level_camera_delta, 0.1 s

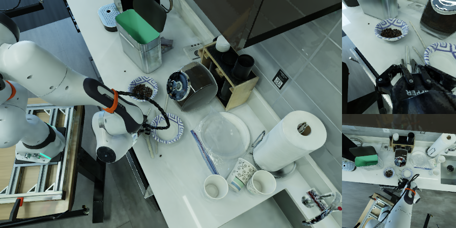R -131 973 469, 23 67 70, 94 1 -33, 28. Camera 988, 0 89 46, 100 0 0

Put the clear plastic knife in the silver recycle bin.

R502502502500501499499
